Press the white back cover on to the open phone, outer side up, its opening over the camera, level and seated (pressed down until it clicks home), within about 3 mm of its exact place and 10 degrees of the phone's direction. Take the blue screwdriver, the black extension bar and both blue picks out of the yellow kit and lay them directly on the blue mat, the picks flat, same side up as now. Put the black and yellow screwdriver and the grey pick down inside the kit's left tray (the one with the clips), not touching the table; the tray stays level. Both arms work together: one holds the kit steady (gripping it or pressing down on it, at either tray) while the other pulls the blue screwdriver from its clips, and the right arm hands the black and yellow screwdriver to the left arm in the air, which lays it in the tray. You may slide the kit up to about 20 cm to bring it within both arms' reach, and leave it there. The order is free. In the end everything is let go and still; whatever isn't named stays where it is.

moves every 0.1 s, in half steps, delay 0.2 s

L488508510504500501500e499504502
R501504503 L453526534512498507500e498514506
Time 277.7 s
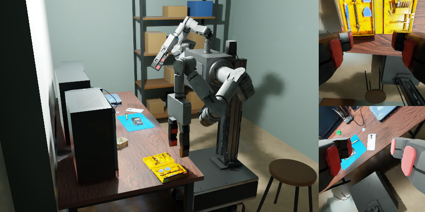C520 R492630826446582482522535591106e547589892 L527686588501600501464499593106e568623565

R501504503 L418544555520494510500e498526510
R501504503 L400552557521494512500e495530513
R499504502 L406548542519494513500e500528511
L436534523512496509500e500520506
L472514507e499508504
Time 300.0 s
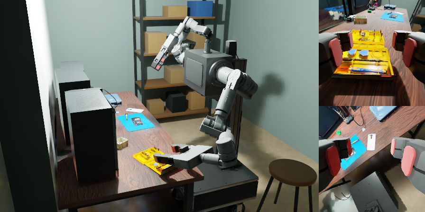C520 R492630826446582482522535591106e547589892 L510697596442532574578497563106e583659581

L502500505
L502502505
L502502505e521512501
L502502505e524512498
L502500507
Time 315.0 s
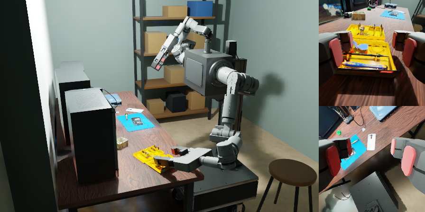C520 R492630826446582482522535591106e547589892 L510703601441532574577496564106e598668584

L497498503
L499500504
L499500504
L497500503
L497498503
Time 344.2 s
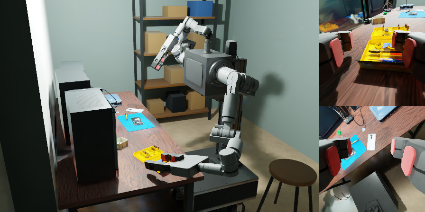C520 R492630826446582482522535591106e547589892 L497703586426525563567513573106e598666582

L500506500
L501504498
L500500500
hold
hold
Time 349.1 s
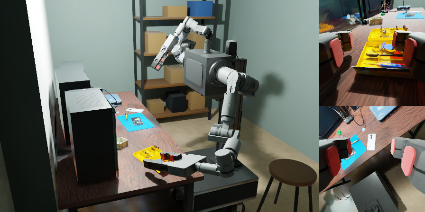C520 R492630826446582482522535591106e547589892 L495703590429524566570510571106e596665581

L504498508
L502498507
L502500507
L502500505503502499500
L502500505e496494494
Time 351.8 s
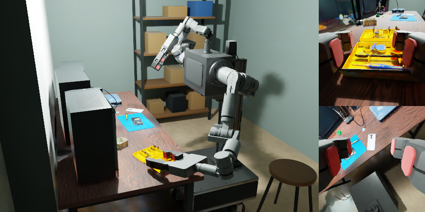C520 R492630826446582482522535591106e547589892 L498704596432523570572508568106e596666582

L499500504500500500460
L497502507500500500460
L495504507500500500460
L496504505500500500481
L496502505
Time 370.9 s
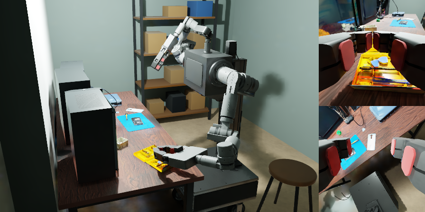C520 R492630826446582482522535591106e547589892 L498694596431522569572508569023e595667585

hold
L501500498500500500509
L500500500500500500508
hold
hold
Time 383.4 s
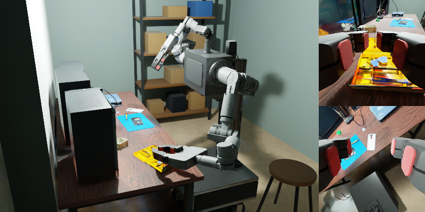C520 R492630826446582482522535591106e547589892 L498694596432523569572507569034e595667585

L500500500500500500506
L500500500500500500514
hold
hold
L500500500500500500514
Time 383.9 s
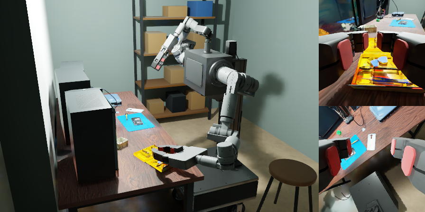C520 R492630826446582482522535591106e547589892 L498694596431523569572507569032e595667585

hold
hold
L500500500500500500513
L500500500500500500505
hold
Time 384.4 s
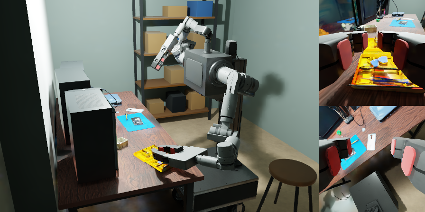C520 R492630826446582482522535591106e547589892 L498694596431523569572507569036e595667585

L500500500500500500507
L500500500500500500515
hold
hold
L500500500500500500515
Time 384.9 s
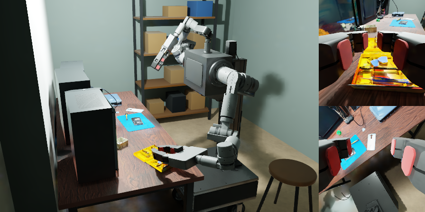C520 R492630826446582482522535591106e547589892 L498694596431523569572507569023e595667585

hold
hold
L500500500500500500510
L500500500500500500509
hold
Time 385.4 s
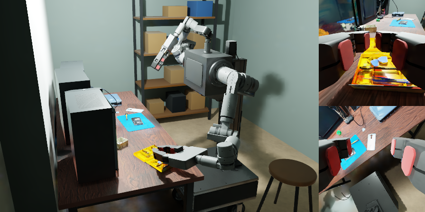C520 R492630826446582482522535591106e547589892 L498694596431523569572507569032e595667585

hold
L500500500500500500514
hold
hold
L500500500500500500514
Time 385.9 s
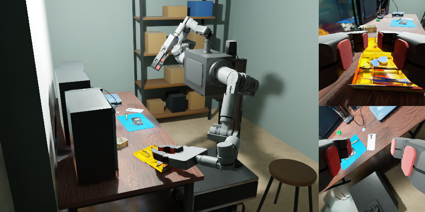C520 R492630826446582482522535591106e547589892 L498694596431523569572507569025e595667585

hold
hold
L499500502500500500510
L500500500500500500509
hold
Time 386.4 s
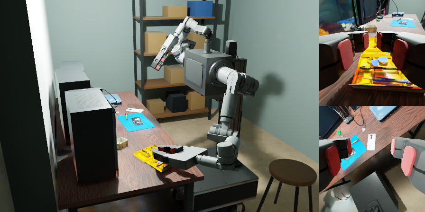C520 R492630826446582482522535591106e547589892 L498694596431523569572507569034e595667585

L500500500500500500506
L500500500500500500517
hold
hold
L500500500500500500513
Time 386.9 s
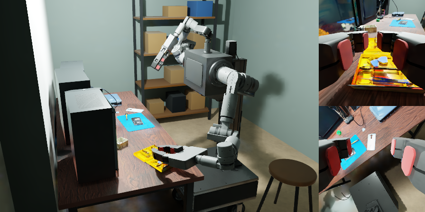C520 R492630826446582482522535591106e547589892 L498694596431522569572507569023e595667585

hold
hold
L500500500500500500512
L500500500500500500508
hold
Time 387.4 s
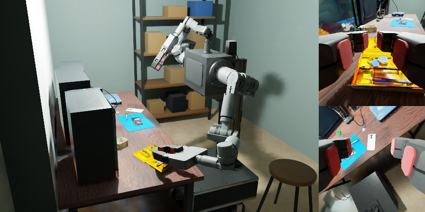C520 R492630826446582482522535591106e547589892 L498694596431523569572507569034e595667585

L500500500500500500507
L500500500500500500516
hold
hold
L500500500500500500514
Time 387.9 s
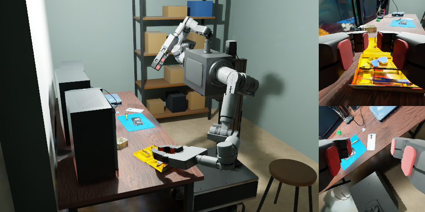C520 R492630826446582482522535591106e547589892 L498694596431523569572507569033e595667585

L511504506499500497540
L519506511496502492540
L517506511498502493540
L517506511498500493532
L520508514497500490514
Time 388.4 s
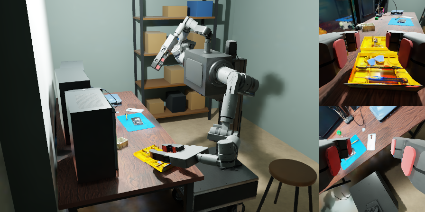C520 R492630826446582482522535591106e547589892 L500694598433525570573507568076e596668586

L515506510498502493500
L516506508498502493500
L518506509498500493500
L517506511498500493500
L511504506
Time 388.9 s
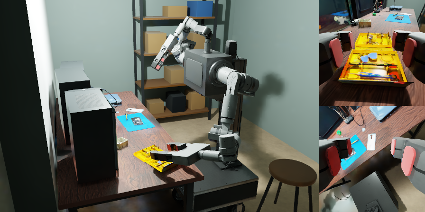C520 R492630826446582482522535591106e547589892 L505696600435531570574503567106e597670588

L509504505500502496500
L512504507500502496500
L512504507498500495500
L511504506498500495500
L509504505
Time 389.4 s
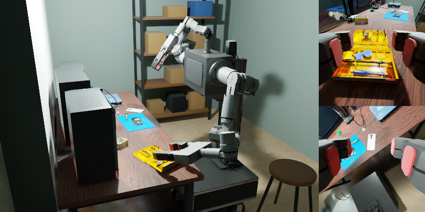C520 R492630826446582482522535591106e547589892 L508697602437535570574500567106e598671589

L509504505500500496500
L509502505e516502497
L507502505500500496500e517502496
L507502505
L506502502
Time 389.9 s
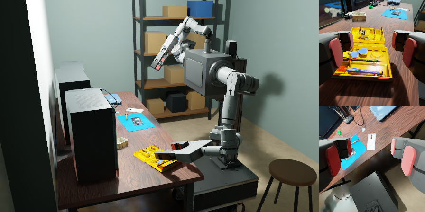C520 R492630826446582482522535591106e547589892 L510698604439538570574497567106e599672590

L505502504499502497500
L505502504
L506502502
L506502502
L504502501501500498500e516502497
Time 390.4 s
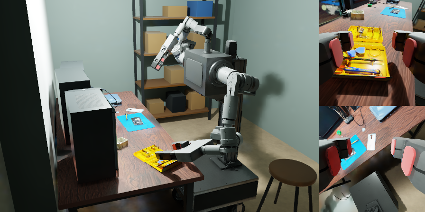C520 R492630826446582482522535591106e547589892 L512698605440539570575496566106e601672590

Le517500496
L500504500
L500504500
L500504500
L500506500
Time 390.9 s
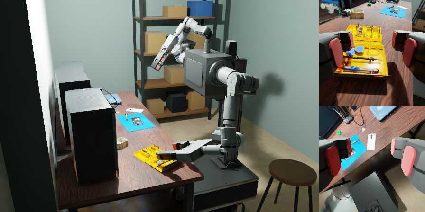C520 R492630826446582482522535591106e547589892 L512699605441540570575495566106e603672589

L500506500
L500504500
L500504500
hold
hold
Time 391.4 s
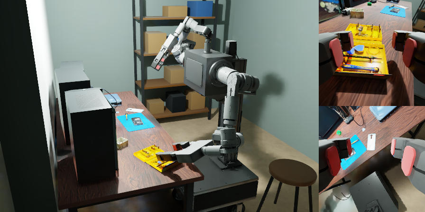C520 R492630826446582482522535591106e547589892 L512700605441540570575495566106e603672589

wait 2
L498502499498500499500
L496502500497500497500
L496502500
L496504500497500497500
L496502500
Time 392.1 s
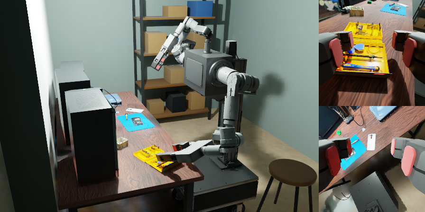C520 R492630826446582482522535591106e547589892 L512701605441541569575495566106e603672589

L496502500496500499500
L497502501497500497500
L497502501
L498504499
L500504500
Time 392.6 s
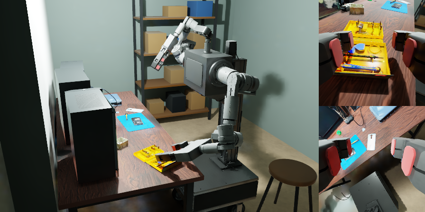C520 R492630826446582482522535591106e547589892 L511701605442544569575495566106e602672589

L500504500
L500504500
L500504500
L498504499
L500504500
L500504500
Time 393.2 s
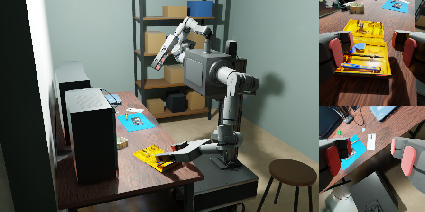C520 R492630826446582482522535591106e547589892 L511702605442545568575495566106e602672589

L500504500
L500504500
L500504500
L500504500
L500504500
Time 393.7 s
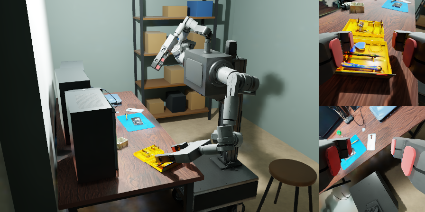C520 R492630826446582482522535591106e547589892 L511703605442544568575495566106e602672590

L500500500
hold
hold
hold
L497502501
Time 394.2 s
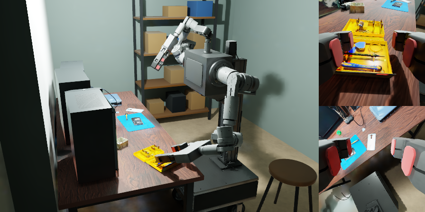C520 R492630826446582482522535591106e547589892 L511703605442544568575496566106e602672590

L496502500
L493500502
L493500506
L493502506
L493502506
L495500507
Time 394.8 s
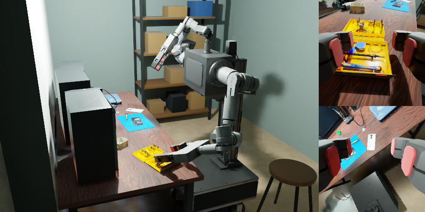C520 R492630826446582482522535591106e547589892 L509703606442544568575496566106e601672590

L495500507
L496500505
hold
L500496500
L501490498
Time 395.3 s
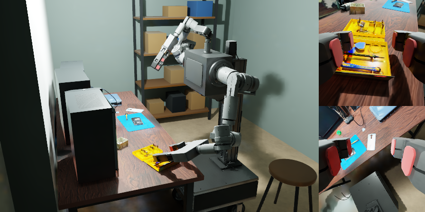C520 R492630826446582482522535591106e547589892 L508703607442544568575496566106e600673591

L497486497
L492486493
L492492493
L493496495
L495498496
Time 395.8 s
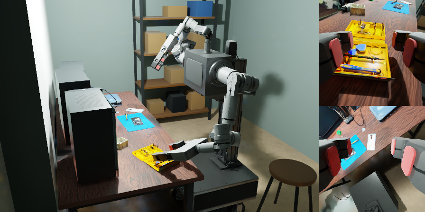C520 R492630826446582482522535591106e547589892 L507702607442544568575495566106e599672590

L495498496
L495498496
L497498497
L497498497
L496500499
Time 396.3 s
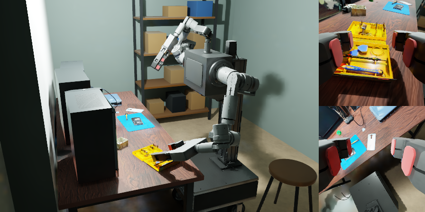C520 R492630826446582482522535591106e547589892 L506701606442544569575494566106e599671589

L496500499
L497498497
L495498496
L495498496
L497498497
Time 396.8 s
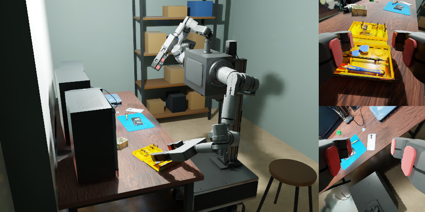C520 R492630826446582482522535591106e547589892 L505701606442544569575494566106e598671588

hold
hold
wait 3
L506500507503498503500
L512500513506496507500
L513502511505498504500
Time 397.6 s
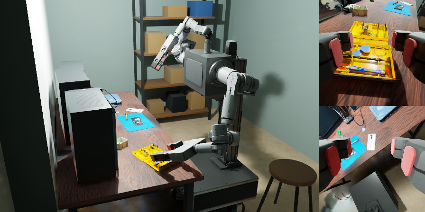C520 R492630826446582482522535591106e547589892 L505701605442544568574494567106e598671588

L510500512503498503500
L510500512505496504500
L512502513505496504500
L509500510
L507500509504498501500
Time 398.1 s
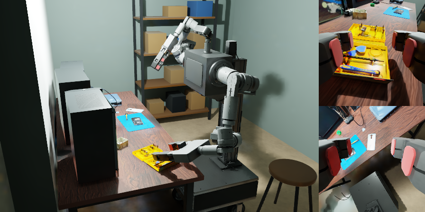C520 R492630826446582482522535591106e547589892 L508701608438539568572495569106e602674593

L508500507
L510500508503498503500
L508500507
L507502509504498501500
L504500506
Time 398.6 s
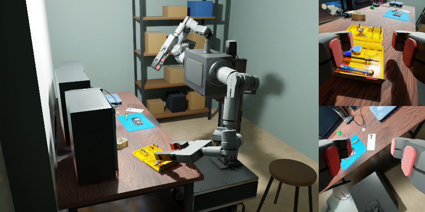C520 R492630826446582482522535591106e547589892 L510701610436536568571495570106e604676597

L505500504
L505500504501500503500
L504500506503498503500
L504500506
L504500506
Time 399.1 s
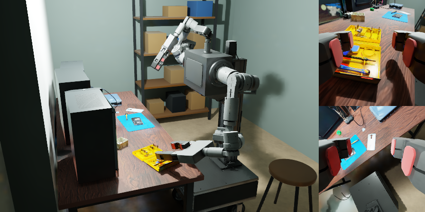C520 R492630826446582482522535591106e547589892 L511701611435534568571495570106e605677599

L503500503
L503500503502500501500
L505500504
L505500504502498501500
L503500503
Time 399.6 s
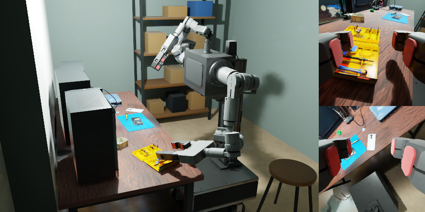C520 R492630826446582482522535591106e547589892 L512701612434532568570494571106e606678600

L503500503502500501500
L501502503
L500506500
L500506500
L500504500
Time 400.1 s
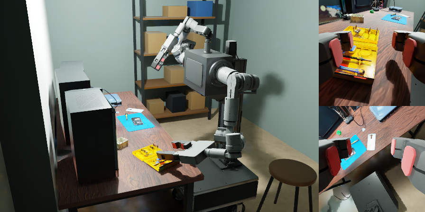C520 R492630826446582482522535591106e547589892 L512701613433531568570494571106e607678602

hold
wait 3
L502502501
L503502503
L503502503
L503504503
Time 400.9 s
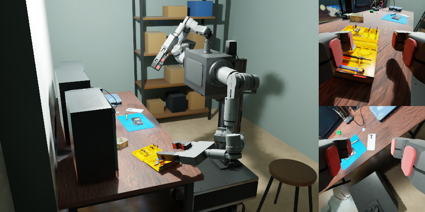C520 R492630826446582482522535591106e547589892 L513702613433531568570494571106e607678602

L502504501
L502504501
L500504500
L500504500
L500504500
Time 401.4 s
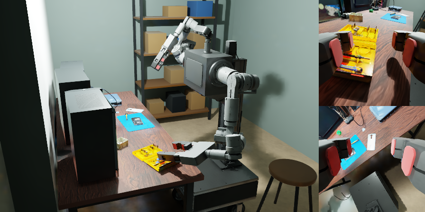C520 R492630826446582482522535591106e547589892 L513703614434531568570494571106e608679602

L500504500
L500504500
L500504500
L500500500
hold
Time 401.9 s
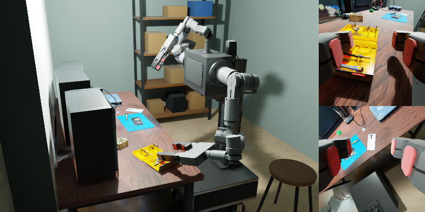C520 R492630826446582482522535591106e547589892 L513703613433530568570495571106e608679602

hold
hold
L502502501
L505502504
L505500504
L505500504
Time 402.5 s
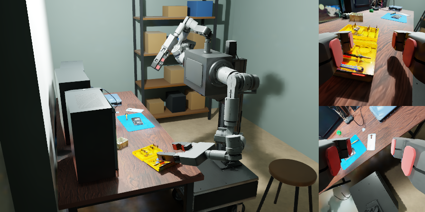C520 R492630826446582482522535591106e547589892 L513703613433530568570495571106e608679603

L507500505
L507500505
L503500503
hold
L500496500
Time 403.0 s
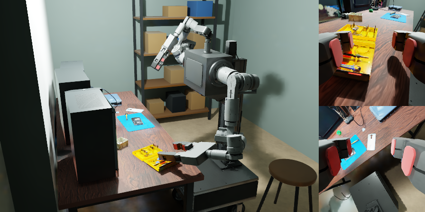C520 R492630826446582482522535591106e547589892 L514703614433530568570495571106e609679604

L502490501
L503492503
L504496506
L504498506
L502498505
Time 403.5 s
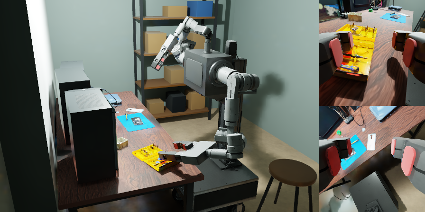C520 R492630826446582482522535591106e547589892 L515703615433531568570494571106e609679604

L502498505
L502498505
L502498505
L502498505
L502500505
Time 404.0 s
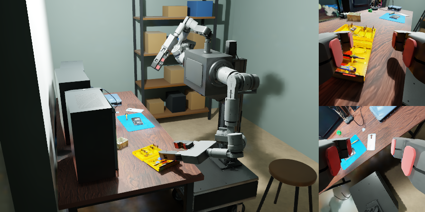C520 R492630826446582482522535591106e547589892 L516702616433531568570494571106e609680605

L503500503
L501498503
L500498504
L502500505
L502500505
